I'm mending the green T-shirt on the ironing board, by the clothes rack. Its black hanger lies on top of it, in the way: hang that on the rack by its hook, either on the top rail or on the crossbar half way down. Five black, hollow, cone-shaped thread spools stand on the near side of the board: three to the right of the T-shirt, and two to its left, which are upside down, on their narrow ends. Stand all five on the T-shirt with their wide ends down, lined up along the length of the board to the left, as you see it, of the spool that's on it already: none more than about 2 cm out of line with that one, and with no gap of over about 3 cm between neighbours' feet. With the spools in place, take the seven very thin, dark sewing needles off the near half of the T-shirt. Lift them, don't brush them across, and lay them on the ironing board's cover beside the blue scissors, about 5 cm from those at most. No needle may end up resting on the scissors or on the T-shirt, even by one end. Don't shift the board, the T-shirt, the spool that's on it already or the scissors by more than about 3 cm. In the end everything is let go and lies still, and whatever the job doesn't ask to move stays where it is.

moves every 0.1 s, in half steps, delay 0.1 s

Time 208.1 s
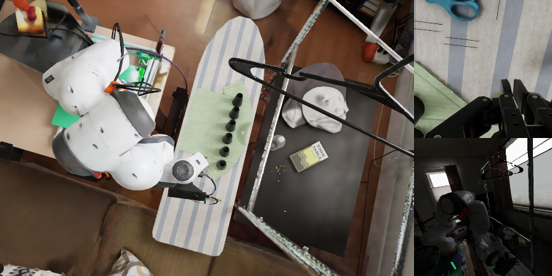C581 R484812261500600501401500513007e453646276

R503494592497488500507
R506492582497488500505
R507494581497488500505
R507496581497488500505
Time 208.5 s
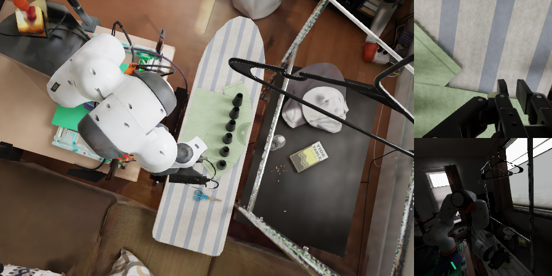C581 R484812275499600501400499506014e465645287

R504498570499490498505
R503510572497492500500
R502518564497492500500e573532593
R502524552497494500500
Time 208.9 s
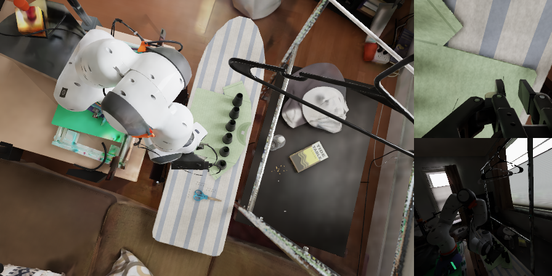C581 R484811288499600501400499501020e474646300

R502538532497496500505
R503544513496498498505
R503548498
R501548489e538556506
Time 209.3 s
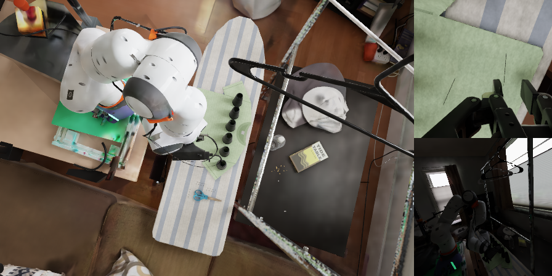C581 R483815295499600501400499500025e481650308

R505544483e530550497
R511536481
R513532485499494496500
R515532483499494496500
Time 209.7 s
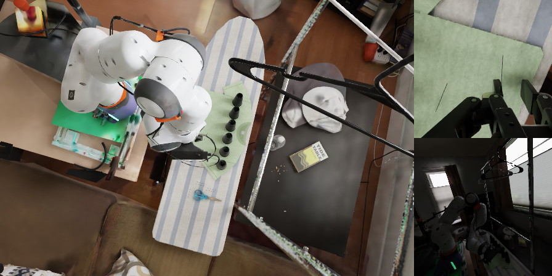C581 R482819295498600500400498501025e484655309

R515532483499496496500
R515532483
R515530483
R515530483
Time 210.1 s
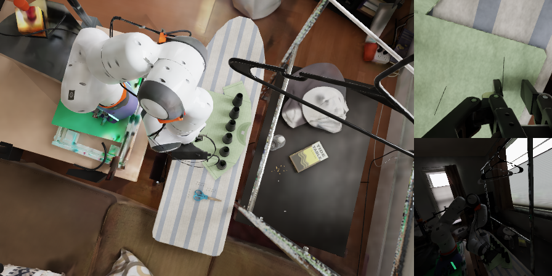C581 R482821295498600501400498501025e485657309

R515526483
R513524485
R513520485
R513518485e503516485
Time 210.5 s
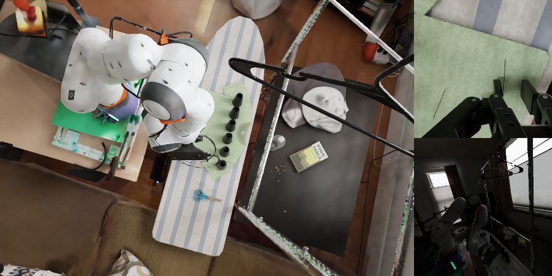C581 R482822295498600501400498501025e486658309

R515516486498496497500
R513516485
R510514487
R507512492
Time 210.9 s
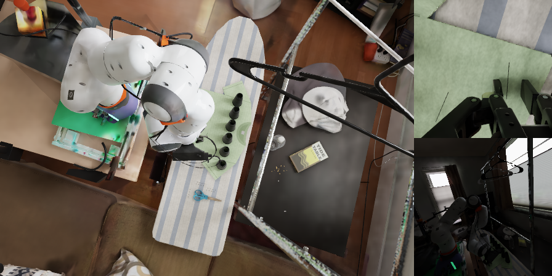C581 R484823293499600500400499500025e486659308

R503508495
R503506498
R503506498
R503506498
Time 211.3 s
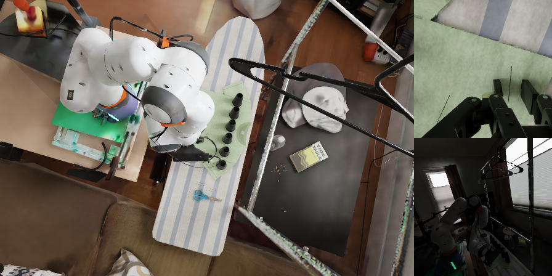C581 R484823293500600500400500499025e486660307

R502506499
R502506499500500500475
R502506499500500500475
R500506497500500500478
R502500499500498500488
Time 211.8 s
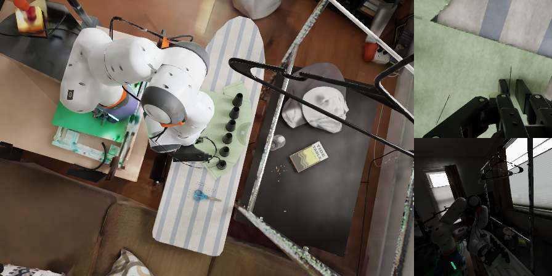C581 R484823293500600500400500499003e486660307

R502498499
hold
hold
hold
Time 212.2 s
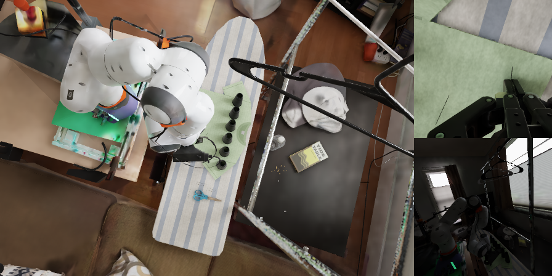C581 R484823293500600500400500498001e486660307

hold
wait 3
R498474501
R497450502
R495428474500504503499
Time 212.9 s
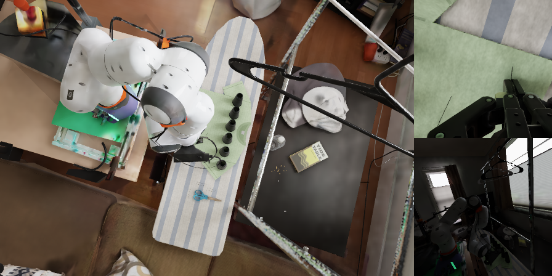C581 R485823292501600500400501498001e484658305

R488410443500508503499
R484418418500514503499
R483434407501518502499
R483454407501516502499
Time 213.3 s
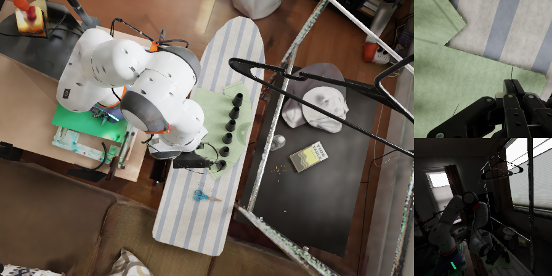C581 R484814282501600500400501502001e475650297

R488470433500512503499
R493480432500508503499
R495486432500508503499
R497488421500508503499
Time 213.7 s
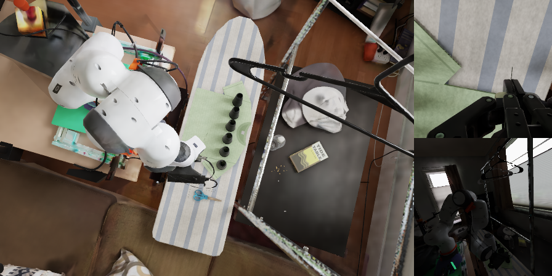C581 R483812270501600501400501509001e462645284

R495488432498506504499
R492488428498508504499
R492490425498508504499
R494490418498510504499
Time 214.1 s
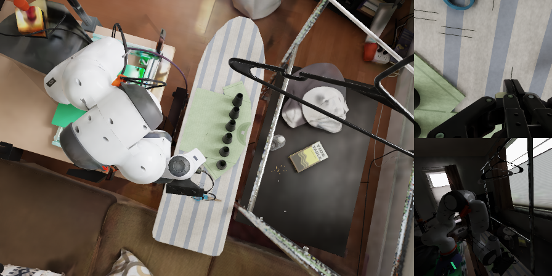C581 R482811258501600500401501514001e452645276

R495492435500508503499
R494496434500508503499
R494502434502510503499
R496508427502510503499
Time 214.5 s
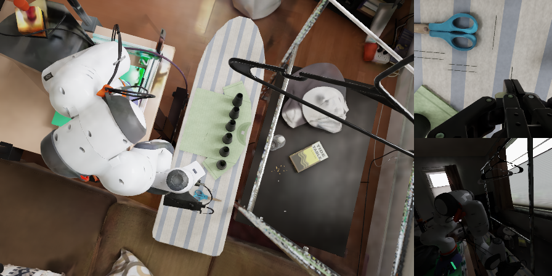C581 R482810245502600499402502519001e444645270

R498510446502508503499
R499528460502506503499
R501540476504506505499
R503546485504504505499
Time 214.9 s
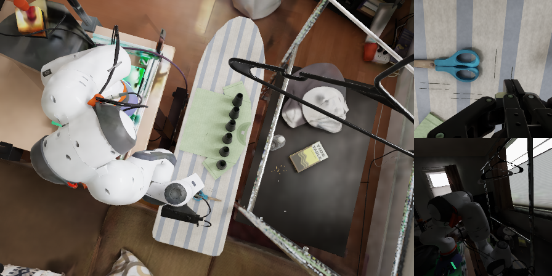C581 R481812236502600499403502523001e440649266

R502548493504502505499
R502544499
R498538501
R498534504
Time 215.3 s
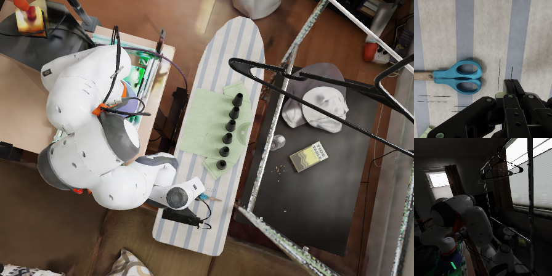C581 R481817235502600500403502524001e440653264

R498530504
R501526504
R502524506
R504522505
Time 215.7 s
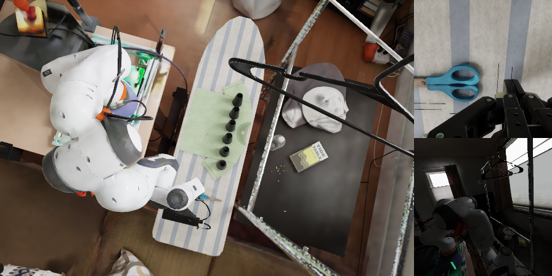C581 R481820234501600501403500524001e441656262

R504518505
R504512505
R504508505
R504506505
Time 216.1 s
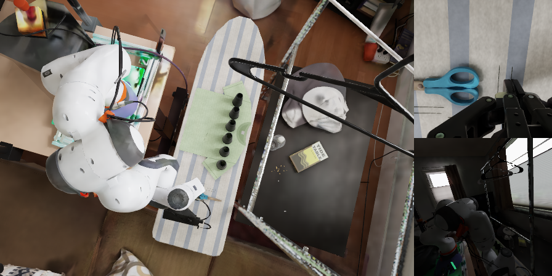C581 R481821234501600501403500524001e442657262

R504506505
R503506508
R503506508
R504504505
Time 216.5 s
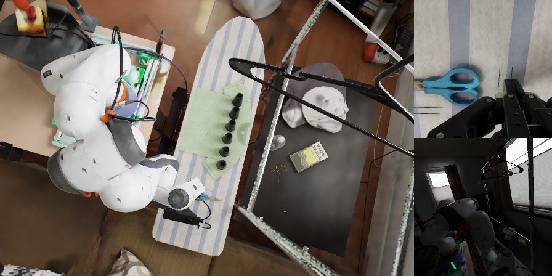C581 R481822235500600500403500522001e443657262

hold
hold
hold
hold
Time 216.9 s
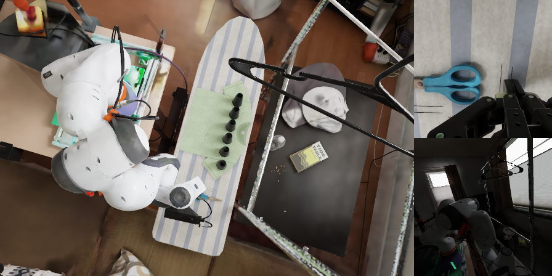C581 R481822235500600500403500523001e444657262

hold
hold
hold
R501498502500500500514
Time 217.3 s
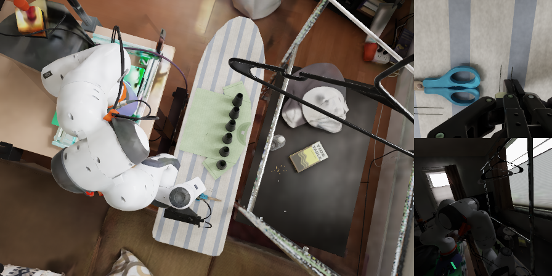C581 R481822235500600500403500524001e444657262

R501498502500500500507
R501498502500500500505
hold
hold
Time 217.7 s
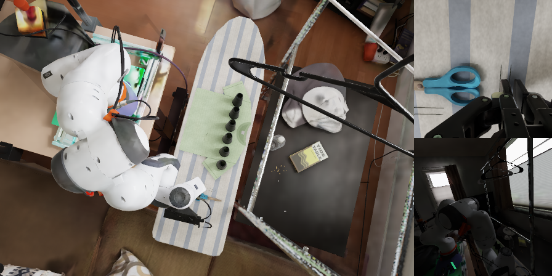C581 R481822235500600500403500524008e444657262

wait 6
R498472501
R500448503
R507434528500502500500
R506428556501504502500
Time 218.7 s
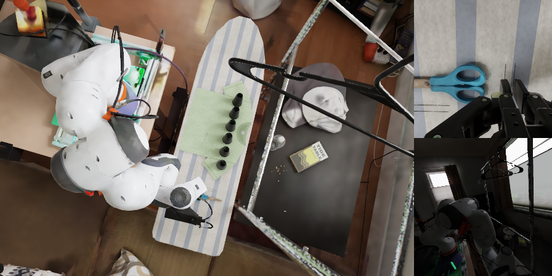C581 R484819235501600499403502524008e444655264

R503436572502506503500
R505452588502506506500
R508468595501506504500
R515478600501506504500
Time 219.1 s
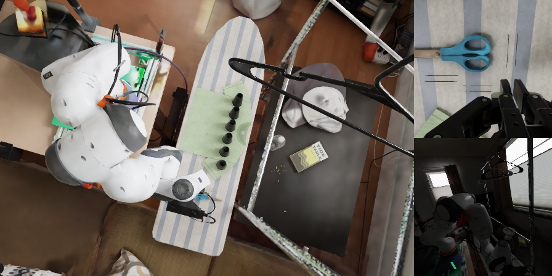C581 R488813247501600500404501527008e448649270

R508484578500506503500
R508486575500506503500
R508488575498506501500
R511488583498508501500
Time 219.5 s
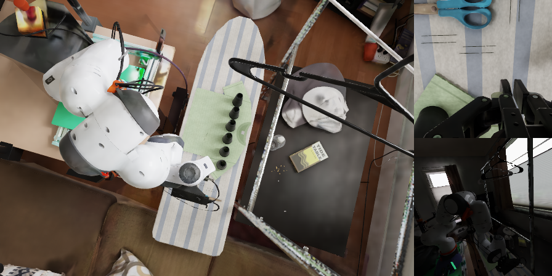C581 R491813258501600501404500529008e455647276

R509488569498506501500
R511486573498506501507
R512486574498506501507
R515488580498508501500
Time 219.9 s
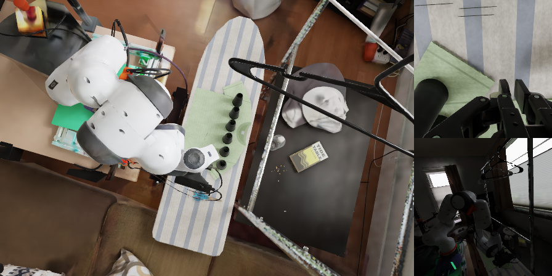C581 R495813270501600501405500532015e462646283

R509488567498506501500
R512488570497506502505
R513488571498506501505
R515488580498508501500
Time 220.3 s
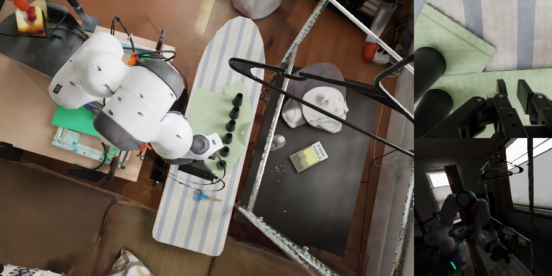C581 R499813281500600501406500535020e469646291

R509488567498506501500
R510492568498506501500
R512494570498506501500
R514496573498506501500
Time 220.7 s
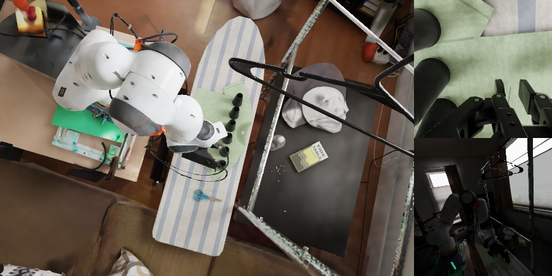C581 R502813293500600501407500538020e474646300

R509496554
R502512534498504501505
R495526517
R492536506
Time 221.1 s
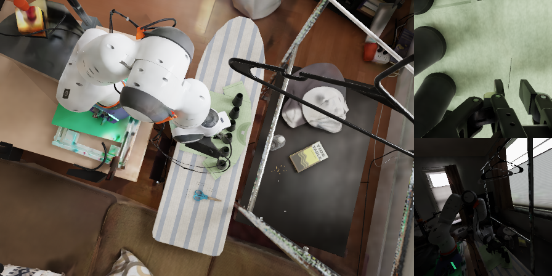C581 R505814301500600500408500539025e478647307

R491534502
R496536498
R501534494
R501530492
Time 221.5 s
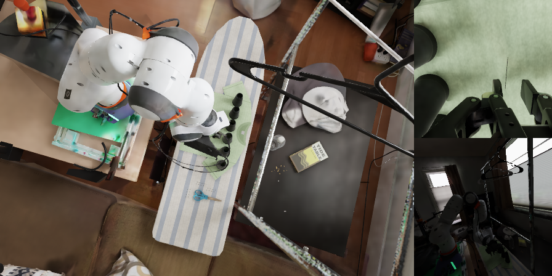C581 R504818302500600501408500540025e481650308

R502530493
R501530494
R501528494
R501526494
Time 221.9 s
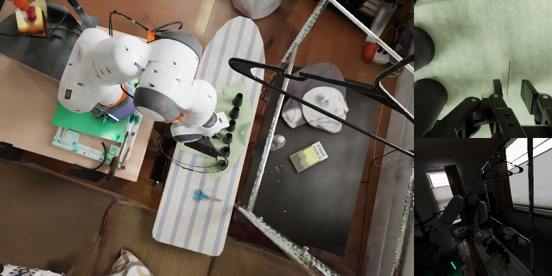C581 R504820302500600501408500540025e482653308

R501524494
R501522494
R501518494
R501516494
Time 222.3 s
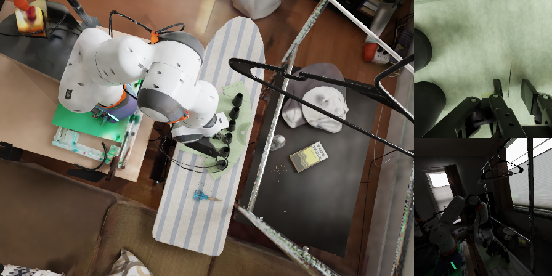C581 R504822302500600501408500540025e484654308

R501512494
R501510494
R501508494
R501508494
R499508496
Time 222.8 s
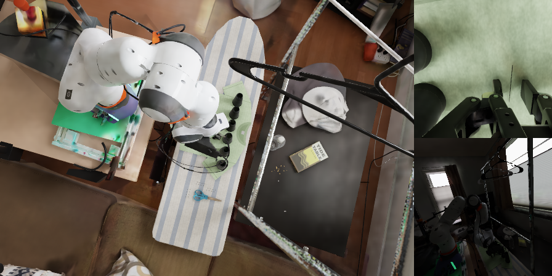C581 R504823302500600500408500540025e484655308

R500506497
R499506498
R499506498
R499506498
R499506498500500500475
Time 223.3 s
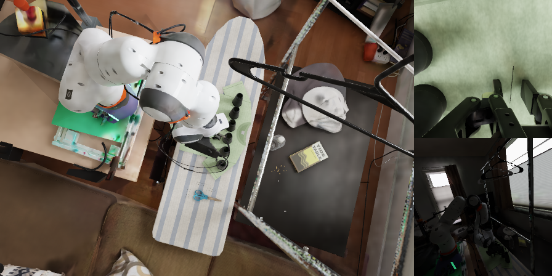C581 R504823302500600500408500540025e484655309

R499506498500500500475
R497506500500500500478
R497506500500500500488
R500506500
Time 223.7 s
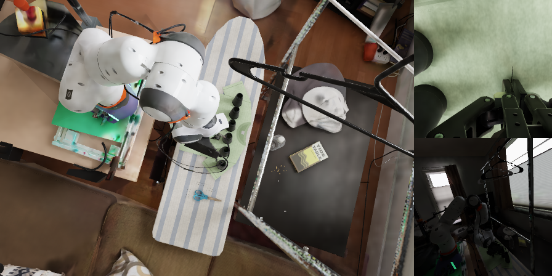C581 R504823302500600500408500540001e484655309

R500506500
R500506500
R500506500
R500506500
R500506500
R500506500
R500506500
R500482500
R500456500
R493436478500512500499
R485414458501522502499
R470422432501534504499
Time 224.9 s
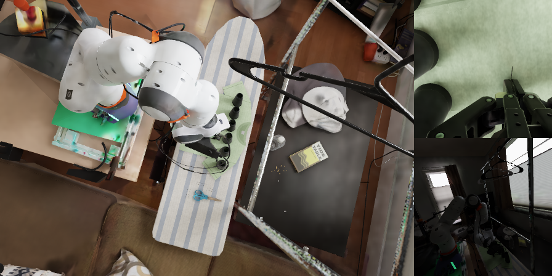C581 R505820299501600499410501543001e482653307

R459434418502542503499
R461450434502534503499
R459464438502536503499
R460472440504540505499
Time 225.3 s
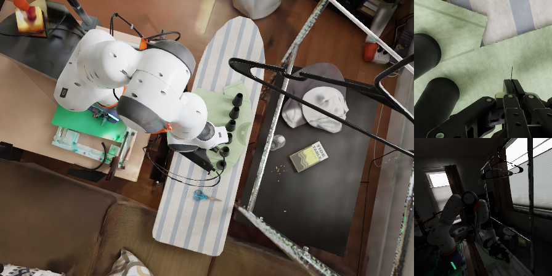C581 R502815286502600499420502560001e475648299

R467474455504534505499
R470474445502536503499
R471472434502540503499
R477474444502532503499
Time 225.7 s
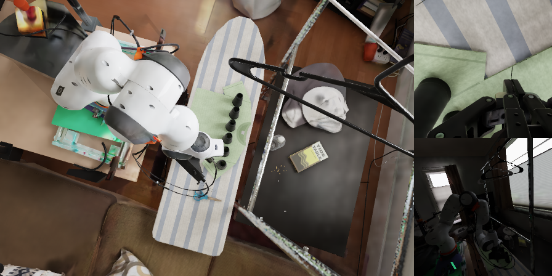C581 R498815277501600499433501574001e471647292

R478474433502536503499
R478476426502540503499
R483476440502532503499
R484478434502534503499
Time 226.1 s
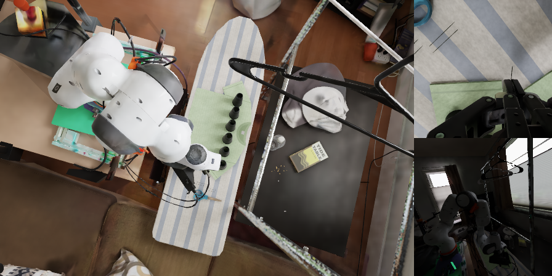C581 R495814266501600499448501585001e466647286

R484478428504538502499
R487480441504534502499
R488480433504536502499
R488484426504540502499
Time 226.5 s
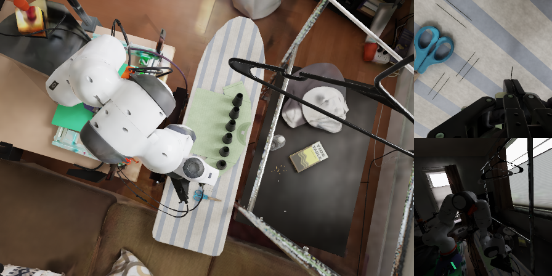C581 R493813255501600499464501593001e461647281

R492486441504532502499
R495488432504534502499
R496492427504538502499
R497494438504534502499
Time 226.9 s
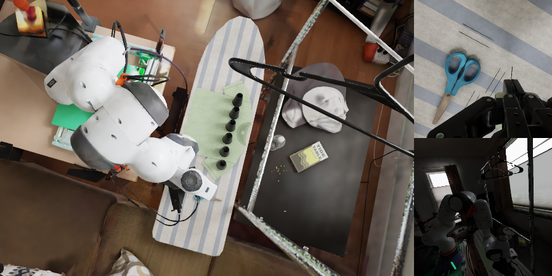C581 R492812244501600498483502598001e457647277

R497496431504536502499
R498496426504538502499
R499496437506532501499
R500496429506536501499e471514469
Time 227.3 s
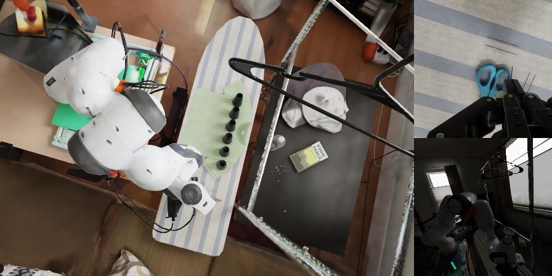C581 R492812233500600498501502600001e455649274

R499496427506538501499
R498496436506532501499
R499512447506526501499
R500524464506520501499
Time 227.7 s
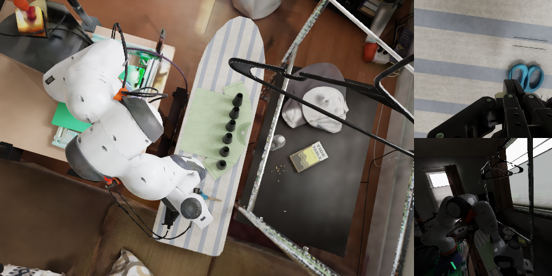C581 R492813223500600498518502598001e454653270

R501530476506514501499
R500532487506508501499
R498528491506504501499
R497522492
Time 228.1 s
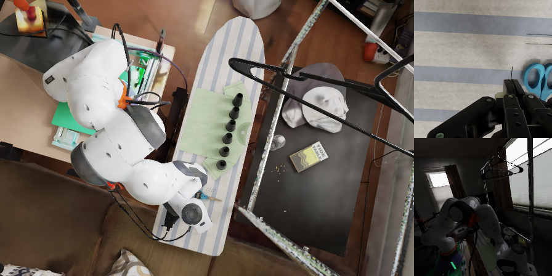C581 R492818221500600499523501597001e455657268

R497510492
R497506492
R498504494
R496504495
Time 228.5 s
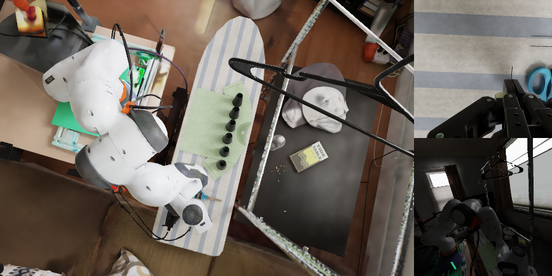C581 R492822221500600499523501597001e455660267

R496506495
R496508495
R498502494
R497498492
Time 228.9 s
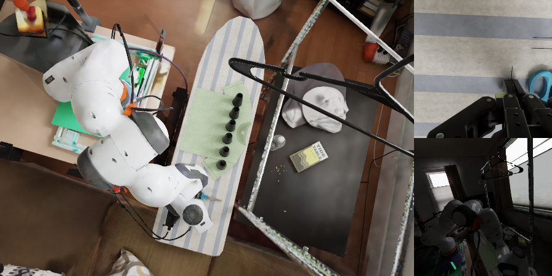C581 R492824221499600500523500597001e456662266

R498492491
R498490491
R497490492
R496490495
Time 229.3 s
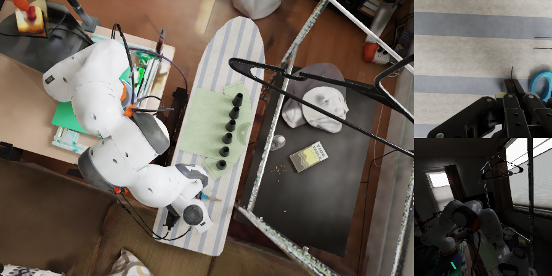C581 R492824221499600500523500597001e456663266

R496492495
R499492498
R501492502
R501492504
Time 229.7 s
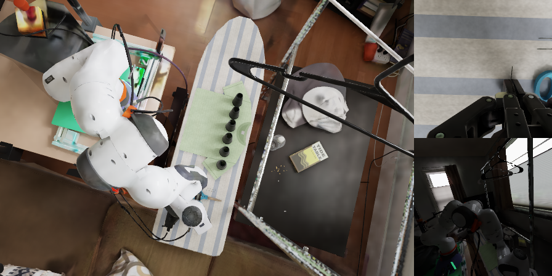C581 R492824220500600500525500597001e455663265

R501494504
R498494504
R497494502
R494494502
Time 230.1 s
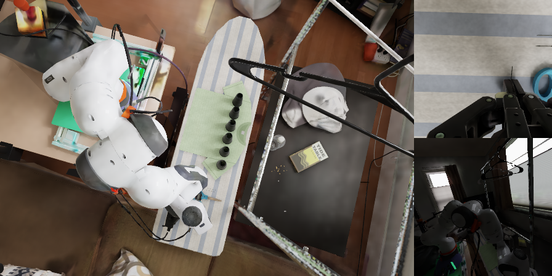C581 R492824220501600500525500597001e455662265

R494496502
R495498504
R495498504
R495500504
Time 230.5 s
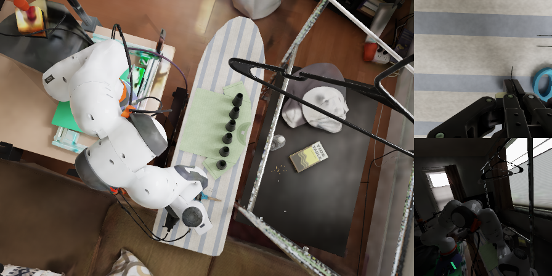C581 R492823220500600501524500597001e455662265

R497500502
R497500502
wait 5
R500500500500502500514
R500500500500502500507
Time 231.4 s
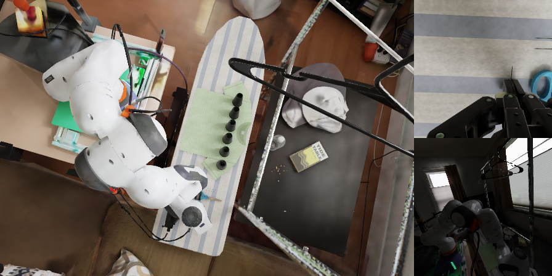C581 R492823220500600501523499597003e454662265

R500500500500502500505
hold
hold
hold
